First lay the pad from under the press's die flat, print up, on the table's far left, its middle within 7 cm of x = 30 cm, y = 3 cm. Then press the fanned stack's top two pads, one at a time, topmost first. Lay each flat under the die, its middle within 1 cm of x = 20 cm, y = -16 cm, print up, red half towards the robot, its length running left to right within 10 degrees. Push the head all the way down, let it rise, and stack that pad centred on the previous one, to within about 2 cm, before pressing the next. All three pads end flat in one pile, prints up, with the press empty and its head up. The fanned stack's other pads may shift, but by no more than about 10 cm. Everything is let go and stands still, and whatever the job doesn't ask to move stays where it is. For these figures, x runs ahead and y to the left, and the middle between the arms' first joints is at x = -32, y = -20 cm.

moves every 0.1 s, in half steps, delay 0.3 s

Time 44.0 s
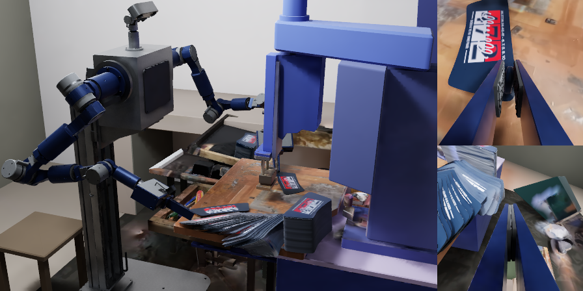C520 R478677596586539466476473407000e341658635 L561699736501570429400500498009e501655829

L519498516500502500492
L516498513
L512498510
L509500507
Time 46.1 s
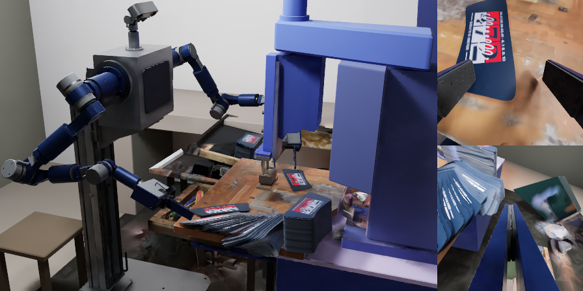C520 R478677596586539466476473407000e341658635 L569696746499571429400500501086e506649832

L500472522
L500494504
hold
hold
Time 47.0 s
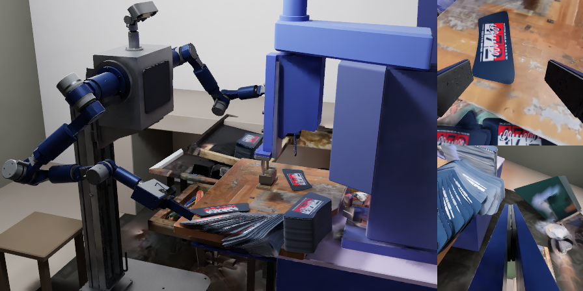C520 R478680597585541466477472407000e344660637 L570687751500570429400501501086e507647836

R554542593498484529500e595536552
R559522606495480527500e603530551
R563496609493478522500e606522549
R558476608491476521500e606512548
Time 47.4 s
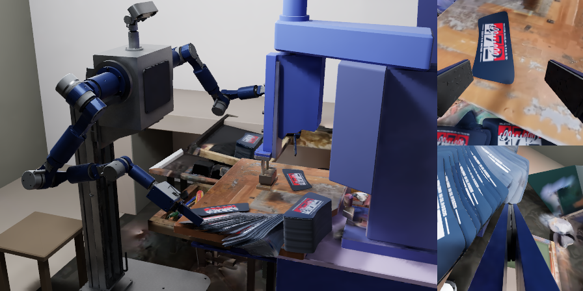C520 R487692613577558472491466406000e359667646 L570687751500570429400501501086e507647836

R550460599489478517500e599504541
R541452581489482511500e583498533
R528456558489486506500e562494523
R517470532493490503500e537496514
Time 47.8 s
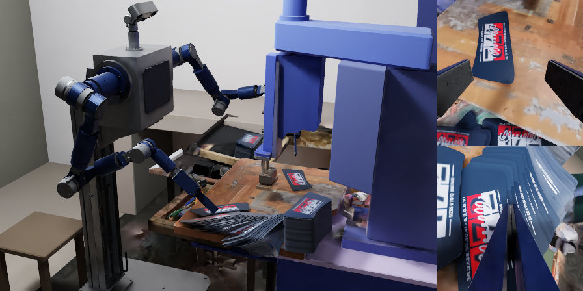C520 R498688635570568480513460409000e379670655 L570687751500570429400501501086e507647836

R507488512e513498506
hold
hold
hold
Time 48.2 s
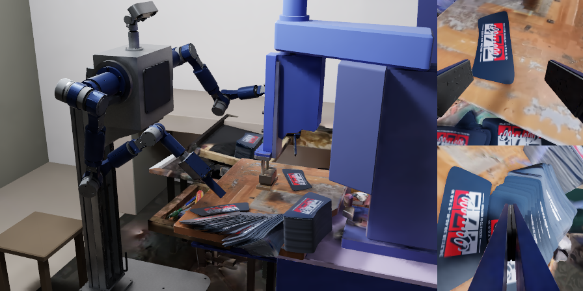C520 R502682643570569482521456413000e389670659 L570687751500570429400501501086e507647836

hold
R505518502e494502496
R517558506500496500500e483504483
R523586509500494500500e473506474
R514572508e479504478
R505530502e490502491
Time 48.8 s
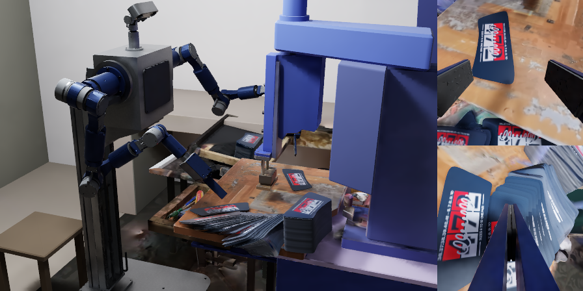C520 R505687644571569483522456413000e388670658 L570687751500570429400501501086e507647836

R500506500
hold
hold
hold
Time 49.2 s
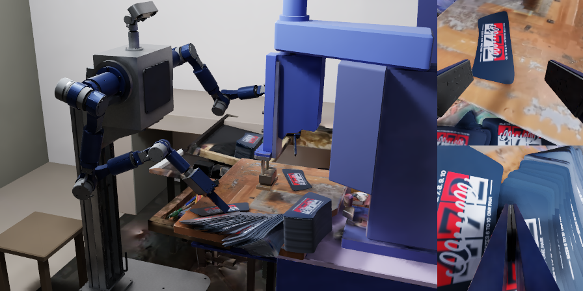C520 R506697645570570483523456413000e385671655 L570687751500570429400501501086e507647836

R499504498
R500508500
R500510500
R500508500
R500508500
R500508500
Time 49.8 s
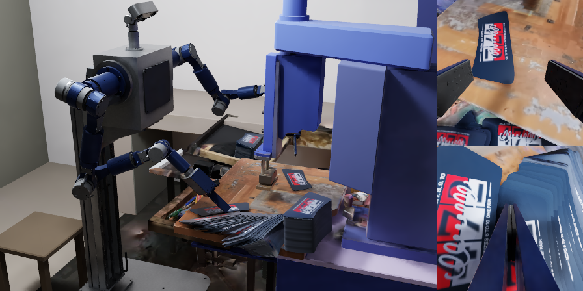C520 R506698645570569483523456413000e385671655 L570687751500570429400501501086e507647836

R500508500
R500506500
R500500500
R500500500
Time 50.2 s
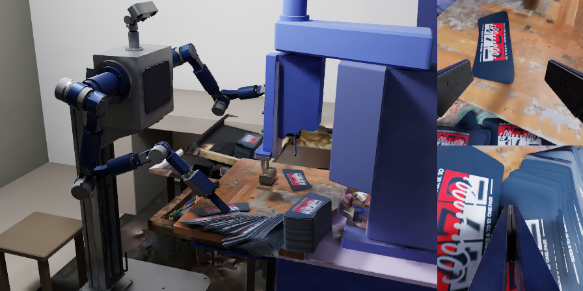C520 R507699645571569483523455413000e384671654 L570687751500570429400501501086e507647836

hold
R498500501
R497498499
hold
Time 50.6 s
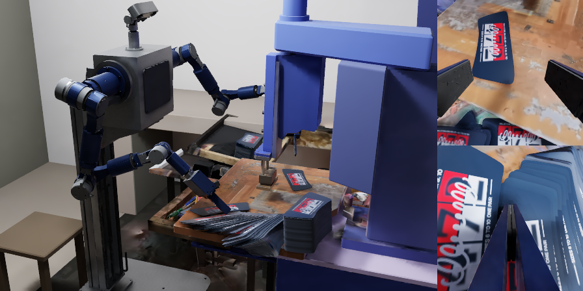C520 R507699645571569484523455413000e384671654 L570687751500570429400501501086e507647836

hold
R494508519
R492516535
R490520540
R489518538
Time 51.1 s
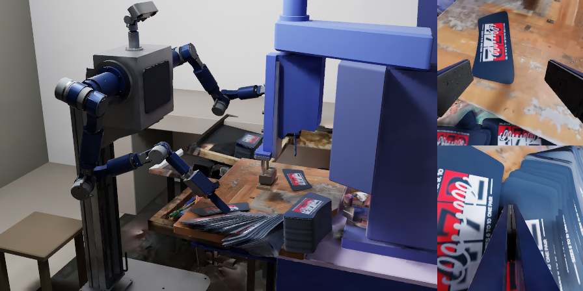C520 R506699645571568483522455414000e383670656 L570687751500570429400501501086e507647836

R490512525
R491506521
R491504521
R493484511
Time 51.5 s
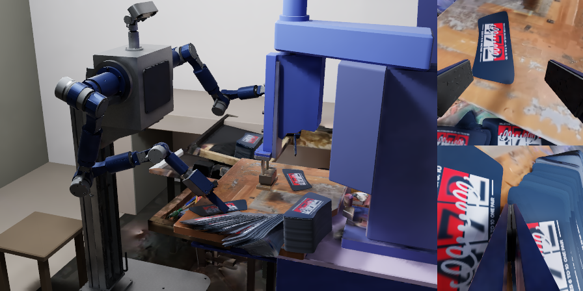C520 R505701651572567482522453414000e381669660 L570687751500570429400501501086e507647836

R498464501
R501474497
R504494499
R504502499
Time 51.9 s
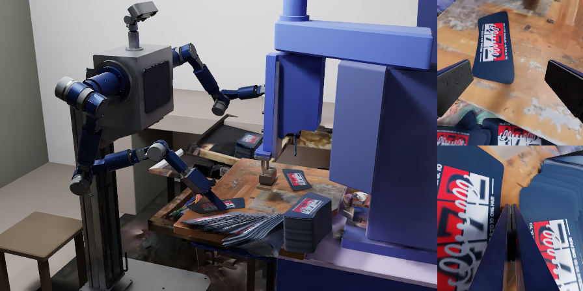C520 R502700655569570483524456413000e380668662 L570687751500570429400501501086e507647836

R504506499
R500500500
R500500500
hold
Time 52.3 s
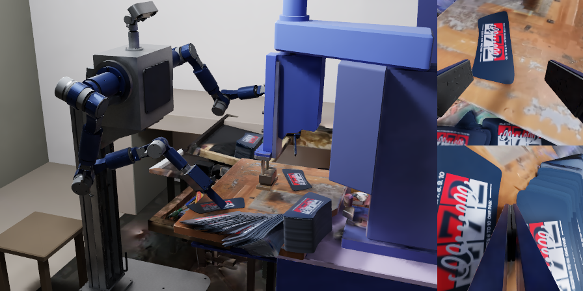C520 R504699654570569484523456413000e381668662 L570687751500570429400501501086e507647836

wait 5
R495492504514498497540
R490484508525498493540
R488484507529498491540
R488490509529498491540
R488492509529498491532
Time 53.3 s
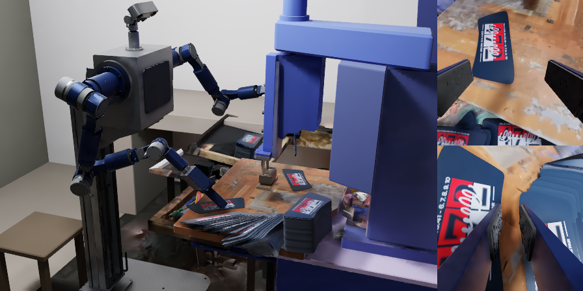C520 R503697655572568491523464410040e379669659 L570687751500570429400501501086e507647836

R488492509531498490512
R488490507529500491500
R488490509529500491500
R488490509528502489500
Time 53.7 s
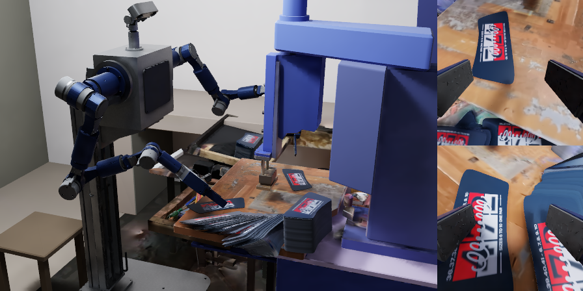C520 R501695658577564507522484404085e373670650 L570687751500570429400501501086e507647836

R486492509528502489500
R491496505518502495500
R496500501
hold
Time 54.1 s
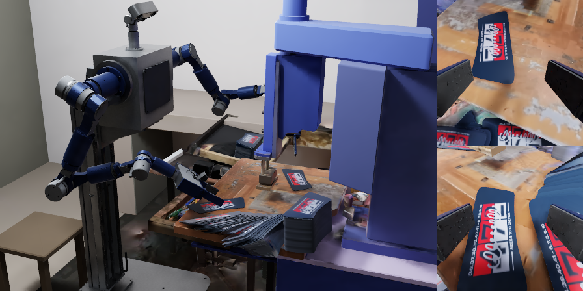C520 R498692659582554519520504402085e367670643 L570687751500570429400501501086e507647836

hold
hold
R499502503e497500503
R498504505e497498520
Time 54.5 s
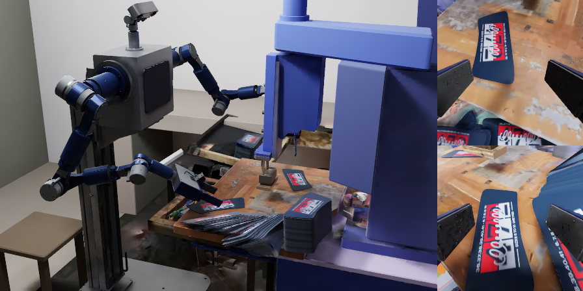C520 R498692660582554520520505402085e364669643 L570687751500570429400501501086e507647836

R497506508500498500500e496496546
R495510508e495492566
R493510509503498501500e498488580
R491512510e501482587
R488514509e503476591
R489514504502500499500e507472585
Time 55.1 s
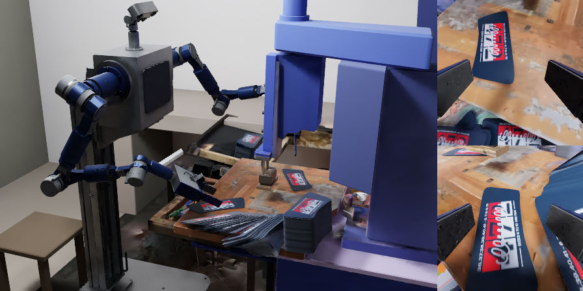C520 R497694661582554521522504403085e364667654 L570687751500570429400501501086e507647836

R488512502e510472577
R487512501e509474563
R491510499e510478548
R493506498e507486529
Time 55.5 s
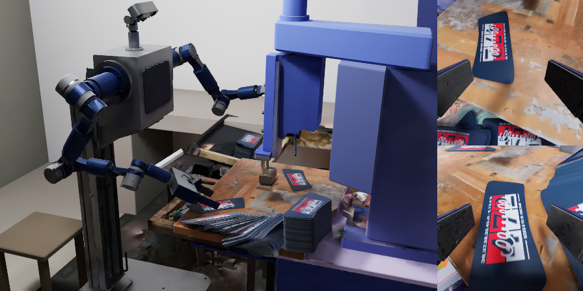C520 R495697662582553522523505403085e364662671 L570687751500570429400501501086e507647836

Re500494511
hold
hold
hold
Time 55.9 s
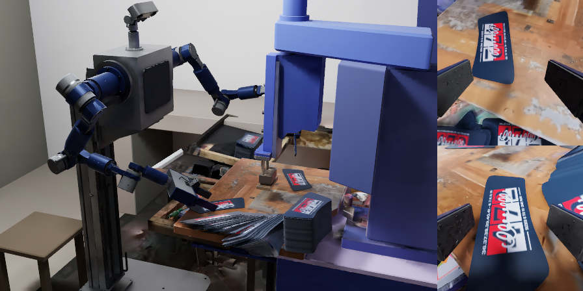C520 R493698662582554522522505403085e366659679 L570687751500570429400501501086e507647836

hold
R500504500
R500508500
R500510500
R500508500
R501506502
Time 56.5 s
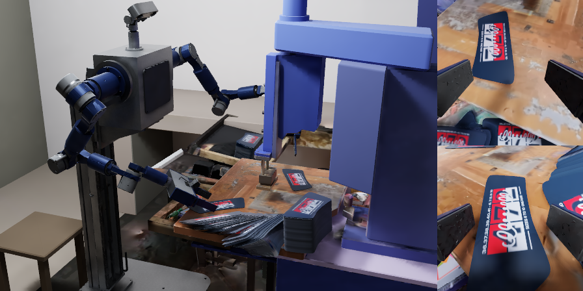C520 R493699662582554522522506403085e366659679 L570687751500570429400501501086e507647836

R500506500
R500508500
R502508499
R500500500
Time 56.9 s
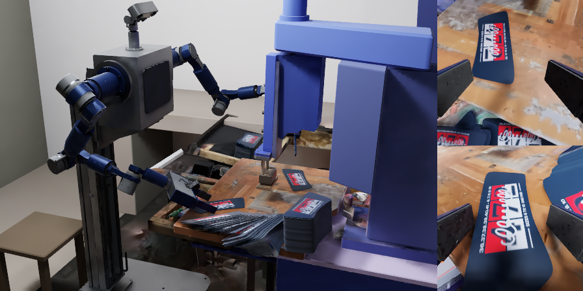C520 R493700662582553522522506403085e366659678 L570687751500570429400501501086e507647836

R500500500
hold
hold
R497504508
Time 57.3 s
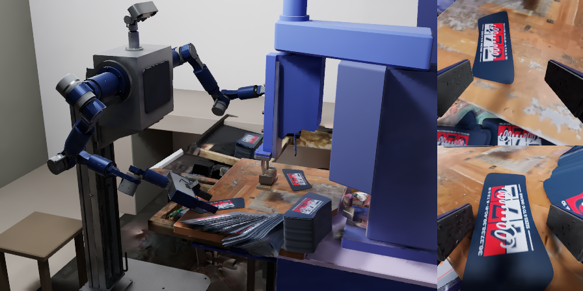C520 R494700662582553522523505403085e365659678 L570687751500570429400501501086e507647836

R495504515
R495504515
R496504512
R496506512
R495506510
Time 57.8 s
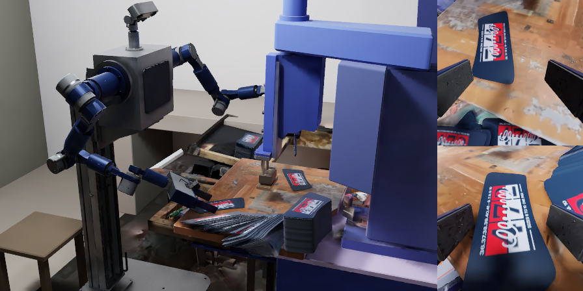C520 R493700663582553521522504403086e365658679 L570687751500570429400501501086e507647836

R495506508497496499500
R493508509493494498500
R495508508494496500500
R496506506
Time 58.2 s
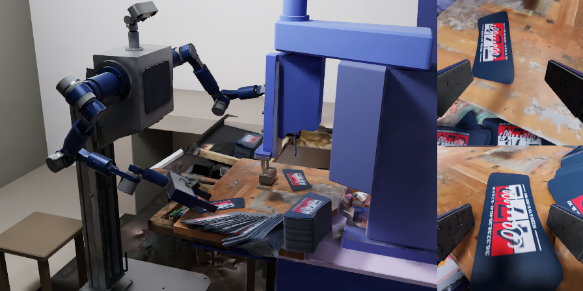C520 R493701665583552521523502403086e364657680 L570687751500570429400501501086e507647836

R497504503
R497504503
R497504503
R497504503
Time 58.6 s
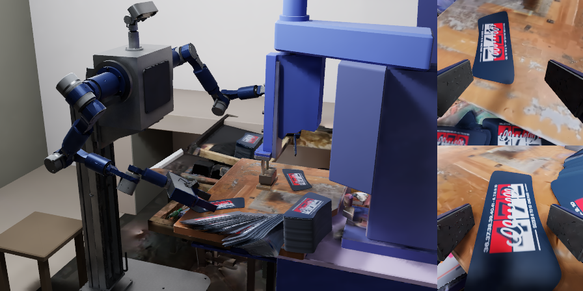C520 R493701665583552521524500403086e363658679 L570687751500570429400501501086e507647836

R497504503
R497504503
R497504503
R499504503501498502495
R499504503501498502495
R498504501500500500494
R496504501500500500494
R497504503501500502494
R498502501500500500495
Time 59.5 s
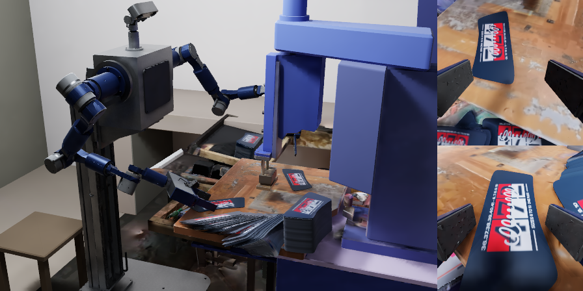C520 R493701666583552521525500403081e363658679 L570687751500570429400501501086e507647836

R498502501500500500495
R506476511501500502507
R514450520
R511464513
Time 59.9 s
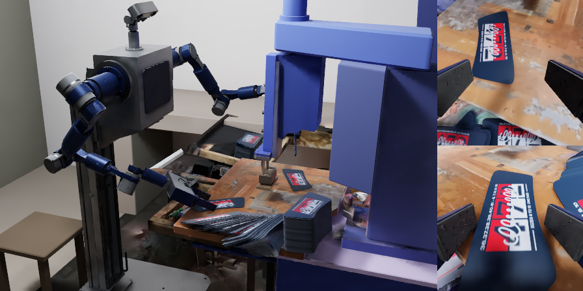C520 R492701666583552521525500403080e363657680 L570687751500570429400501501086e507647836

R503490503
hold
hold
hold
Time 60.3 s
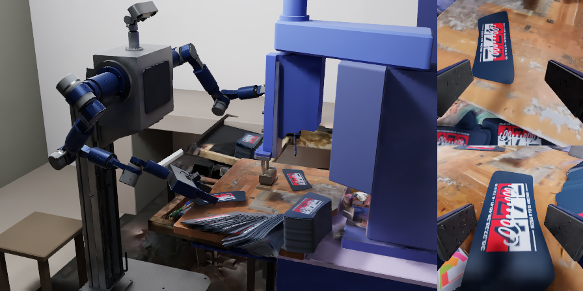C520 R494696669582553522525501403080e365655683 L570687751500570429400501501086e507647836

hold
R505498507501496497500e501506491
R520498524502488495500e512520476
R537498546506478493500e529534459
R549496561507470491500e547546439
R553498566505462492500e563552423
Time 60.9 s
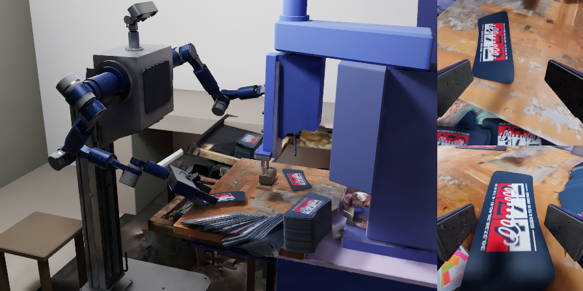C520 R495696671581553525529502404080e367658680 L570687751500570429400501501086e507647836

R553500561503458492500e578550408
R551504549502456493500e591542397
R549504526499458496500e601530389
R547504499494460500500e608516384
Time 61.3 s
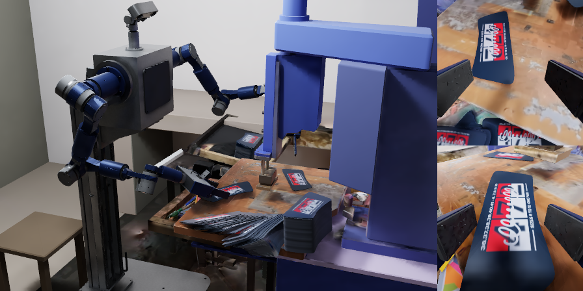C520 R507697687572546552557504418080e382668662 L570687751500570429400501501086e507647836

R545500477490466502500e607498387
R543496456490472502500e599484394
R539494445491478504500e589474406
R536488442493484503500e573470421
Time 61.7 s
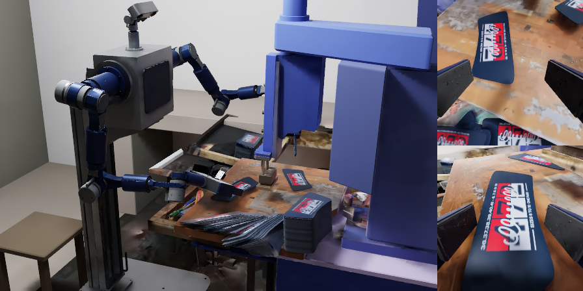C520 R515697687556548568576502435080e400671642 L570687751500570429400501501086e507647836

R526486451494488502500e553472441
R516490468496494501500e532482466
R507494489e511494489
hold
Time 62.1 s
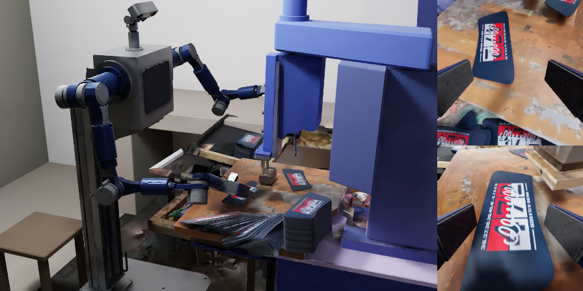C520 R522696676546553572584501446080e415667626 L570687751500570429400501501086e507647836

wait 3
R504502499e506498500
R515506499e517492500
R528508496500498500500e532486501
R539510496500496500500e546478502
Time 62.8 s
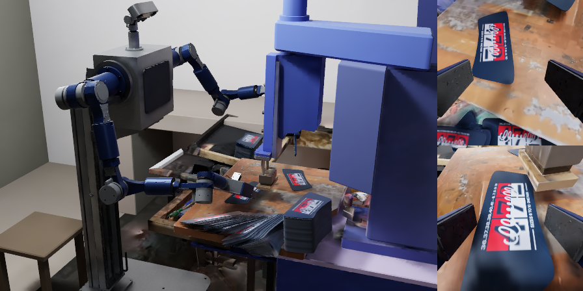C520 R523695674545553572585500447080e419665623 L570687751500570429400501501086e507647836

R547510499500494500500e555472503
R550510502500492500500e562466504
R547510506500492500500e564462506
R543508512500492500500e562458506
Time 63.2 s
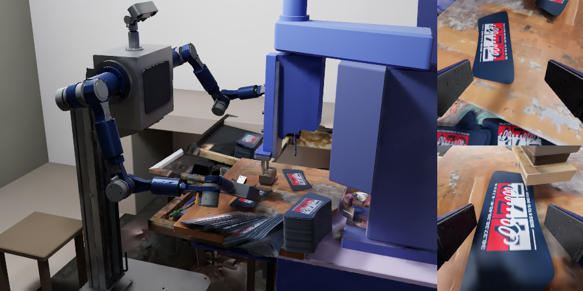C520 R530699674542554573586501449080e426661623 L570687751500570429400501501086e507647836

R539504517500490500500e560454507
R532500522500488500500e560450507
R522500524500490500500e550452507
R517498521502490499500e541458508
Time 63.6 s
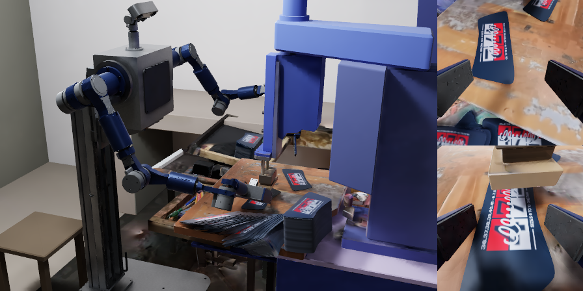C520 R539701676537554576590501456080e439653624 L570687751500570429400501501086e507647836

R512496519500492500500e537460507
R506494517500494500500e523472504
R502498512e516482503
R500500504e505494502
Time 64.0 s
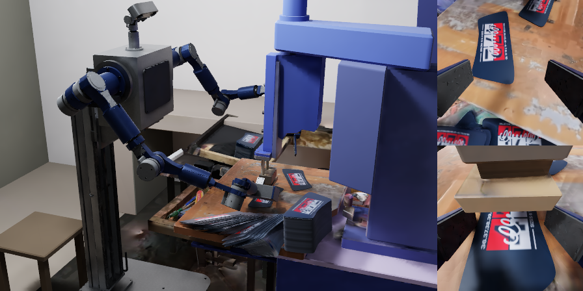C520 R543701680532554578593500462080e448644626 L570687751500570429400501501086e507647836

hold
hold
hold
hold
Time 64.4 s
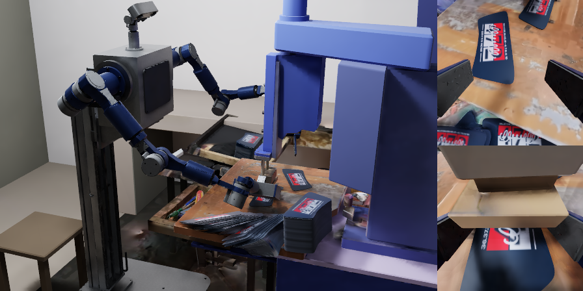C520 R543700682531553579593500464080e450641626 L570687751500570429400501501086e507647836

R500500500500500500514
R500500500500500500506
hold
hold
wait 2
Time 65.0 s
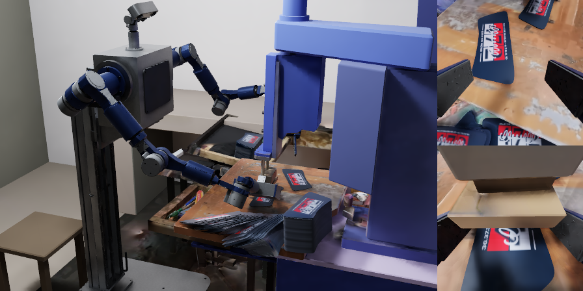C520 R543700682531553579593500464085e450642626 L570687751500570429400501501086e507647836

R498484494
R496468489
R491470476
R489472466
R488476462
R488478464
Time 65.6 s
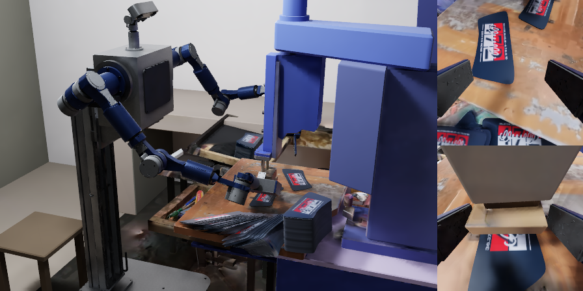C520 R543694680531553579593500464085e449643624 L570687751500570429400501501086e507647836

R488478462
R488476462
R494486479
R498498494
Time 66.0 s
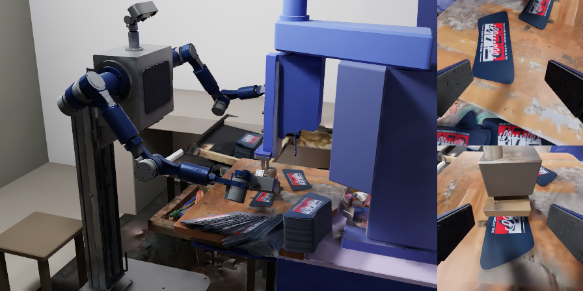C520 R540690672530553579593500464085e446645619 L570687751500570429400501501086e507647836

hold
hold
hold
R503488503506504498460
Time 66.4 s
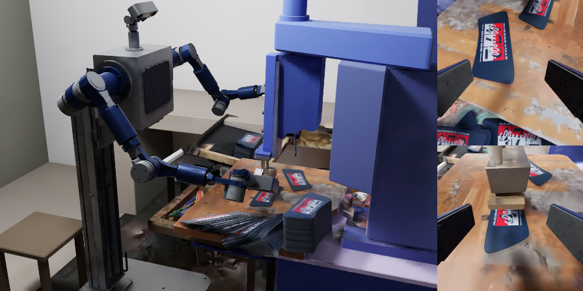C520 R539688668531553579593500464085e444645617 L570687751500570429400501501086e507647836

R504474505511508496460
R505470502513510495460
R504470499512510493460
R504468500514510492467
R504466500515510494482
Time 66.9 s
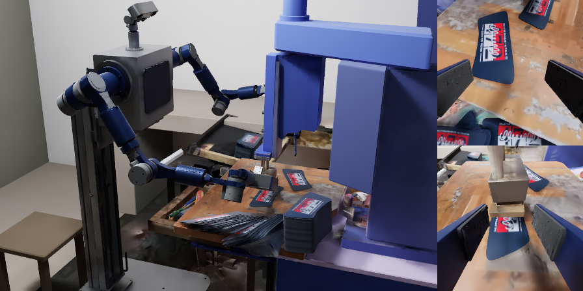C520 R540683670535547581591501460033e442648618 L570687751500570429400501501086e507647836

R507474506512510493500
R509484512511510494500
R509486518509506496500
R510484522507504495500
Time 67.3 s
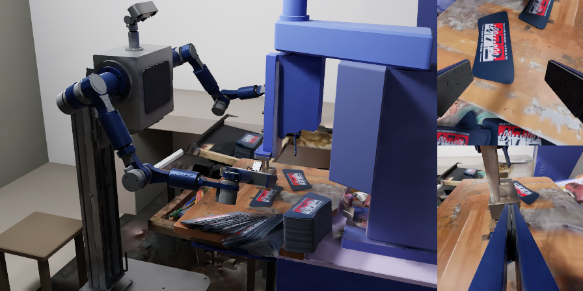C520 R541677669544537582588500452000e438653620 L570687751500570429400501501086e507647836

R510484526
R510482526
R509482524
R507484525
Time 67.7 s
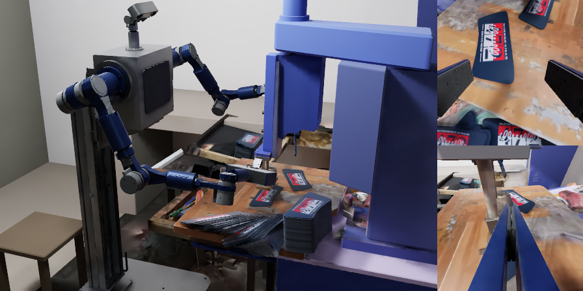C520 R543673674548531582586500449000e436655623 L570687751500570429400501501086e507647836

R505490513
R501498504
hold
hold
